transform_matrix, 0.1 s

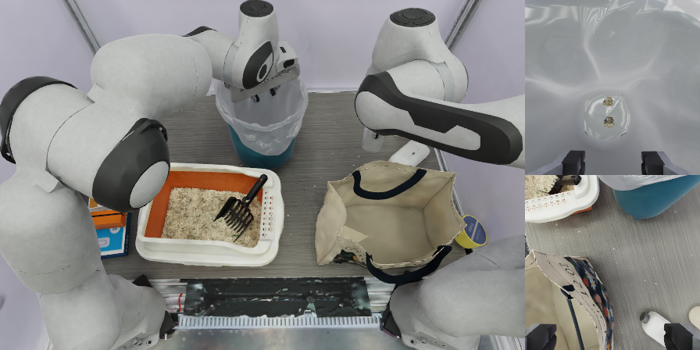R 356 -225 338, -2 -1 -100, 96 -27 -1, 77. L 538 22 269, 10 -4 -99, 39 -92 8, 40. Camera -123 15 956, 50 2 -86, -1 -100 -3
right matrix: 0.269 0.963 -0.017 0.356 0.963 -0.269 -0.012 -0.225 -0.017 -0.014 -1.000 0.338; gripper: 0.077
left matrix: 0.913 0.395 0.103 0.538 0.400 -0.916 -0.037 0.022 0.079 0.075 -0.994 0.269; gripper: 0.040

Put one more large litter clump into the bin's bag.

right gripper: 0.078
left matrix: 0.912 0.398 0.102 0.536 0.403 -0.914 -0.035 0.023 0.079 0.073 -0.994 0.272; gripper: 0.042
